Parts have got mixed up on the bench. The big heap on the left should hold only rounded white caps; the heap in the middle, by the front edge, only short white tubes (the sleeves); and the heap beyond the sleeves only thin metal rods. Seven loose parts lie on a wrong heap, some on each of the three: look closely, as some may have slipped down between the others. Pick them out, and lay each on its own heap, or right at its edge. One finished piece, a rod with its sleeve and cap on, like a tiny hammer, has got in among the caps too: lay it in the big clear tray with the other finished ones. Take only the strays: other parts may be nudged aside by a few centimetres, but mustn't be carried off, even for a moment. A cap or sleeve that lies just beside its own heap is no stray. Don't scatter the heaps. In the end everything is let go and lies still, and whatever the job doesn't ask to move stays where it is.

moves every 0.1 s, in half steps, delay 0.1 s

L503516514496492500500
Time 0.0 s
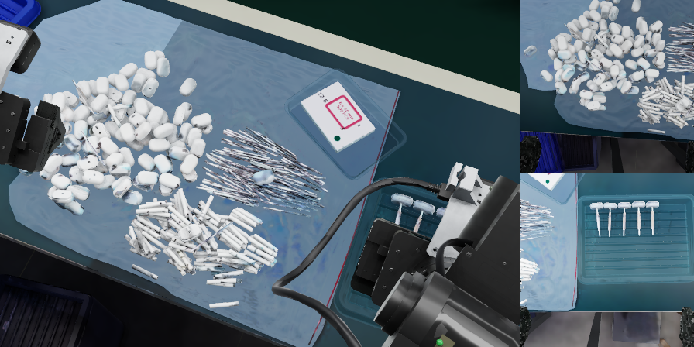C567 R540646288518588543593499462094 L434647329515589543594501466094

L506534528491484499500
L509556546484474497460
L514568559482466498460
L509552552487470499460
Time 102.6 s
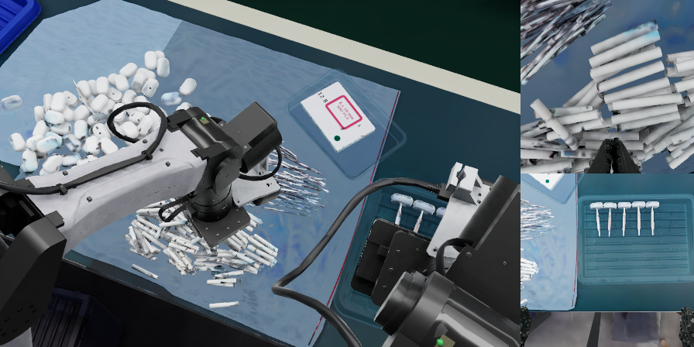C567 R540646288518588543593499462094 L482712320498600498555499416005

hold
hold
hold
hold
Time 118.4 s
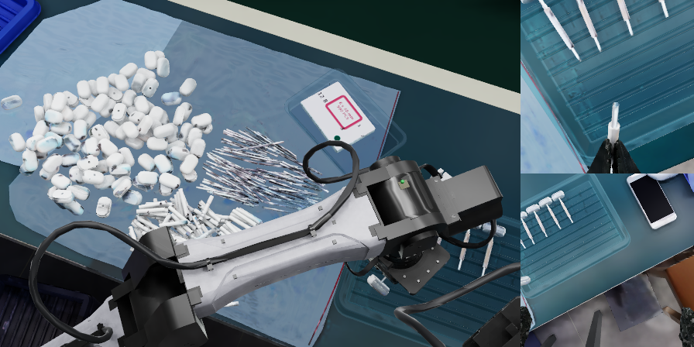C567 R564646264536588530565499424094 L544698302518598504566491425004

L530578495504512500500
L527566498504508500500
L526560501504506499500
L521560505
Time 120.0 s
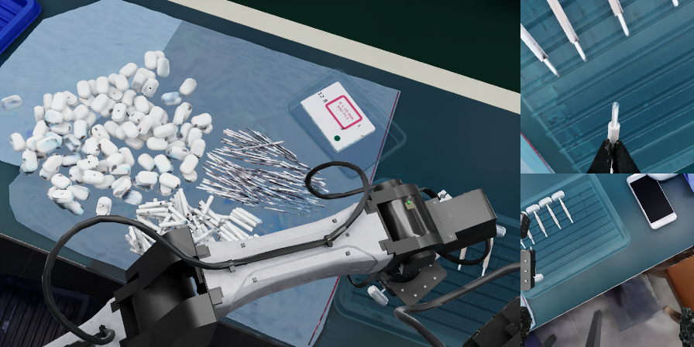C567 R564646264536588530565499424094 L547710301518598504561492421004

L503520501
L500514500
L498504501
hold
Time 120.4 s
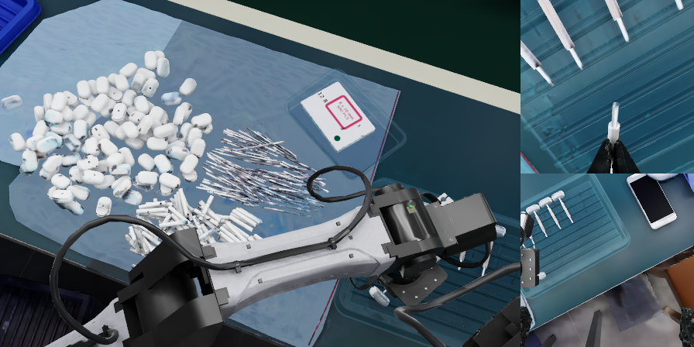C567 R564646264536588530565499424094 L547712302518598505561493421004

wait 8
L498504501501498502514
L498502501501498502509
hold
L501494497
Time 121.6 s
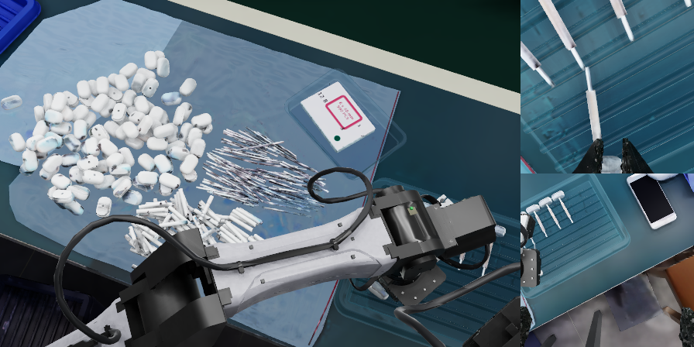C567 R564646264536588530565499424094 L547714302517598505561494421014

L501488497
L501488497
L501488497
L502462499
L502438499
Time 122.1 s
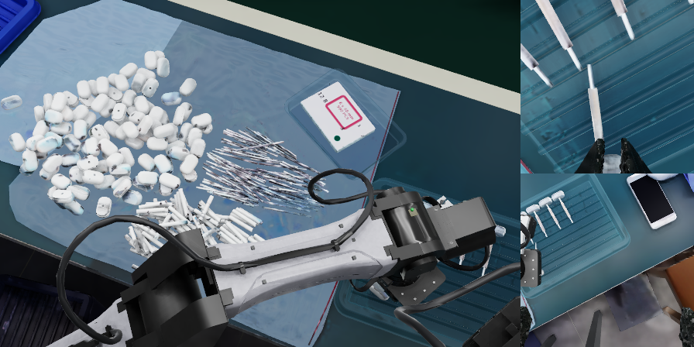C567 R564646264536588530565499424094 L547714302516599505561494421014

L491398504500500496500
L470382505501498497500
L424396507501498502500
L392392515
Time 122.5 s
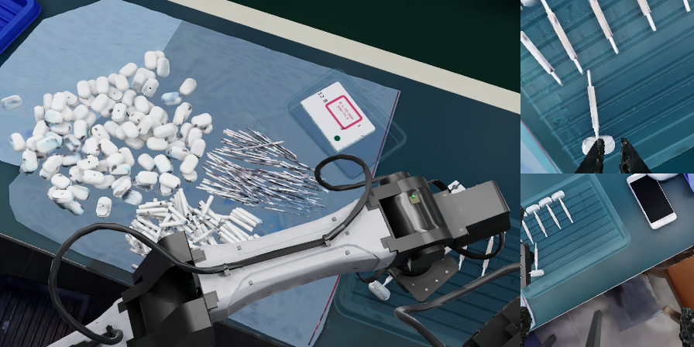C567 R564646264536588530565499424094 L548703302520598507561493421014

L404398517
L441406531506498487500
L465440526505500490500
L470472516
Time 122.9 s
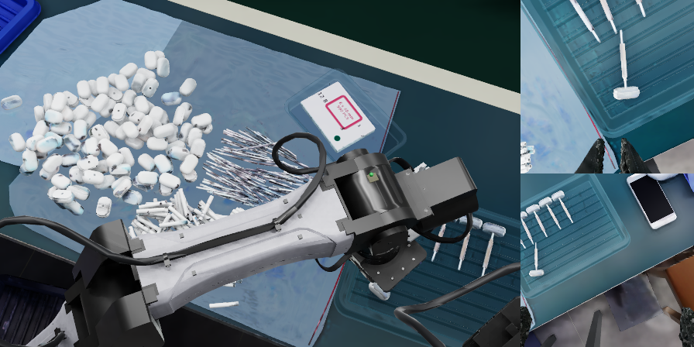C567 R564646264536588530565499424094 L535690303519598507562493422014

L478476515502502495500
L478466517504502492500
L482452520506500487500
L484446521507500485500
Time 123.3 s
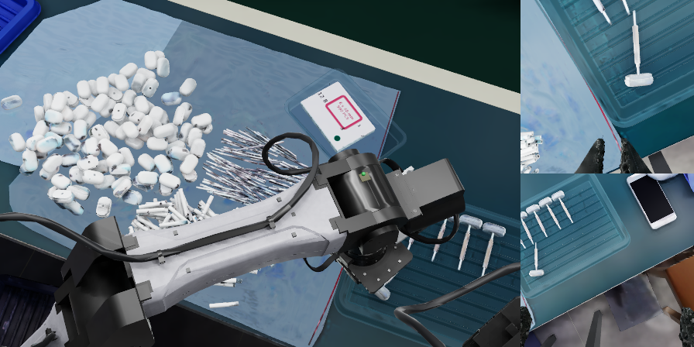C567 R564646264536588530565499424094 L531693302515599506562495422014

L490450519505500485500
L494458519506500487500
L498464518504500488500
L497468516505500490500
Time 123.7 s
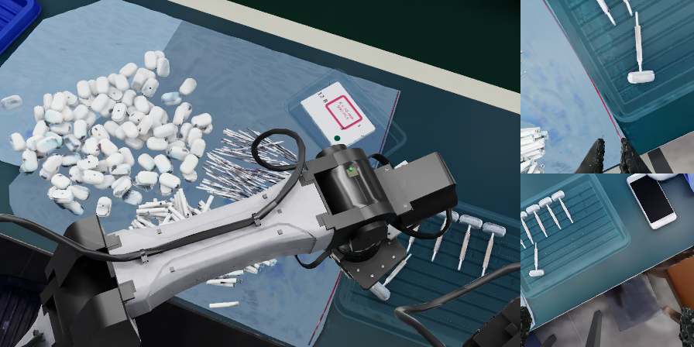C567 R564646264536588530565499424094 L530690303517598506562494422014

L497466516505500490500
L497466516505500490500
L499468513503500490500
L499478509502500493500
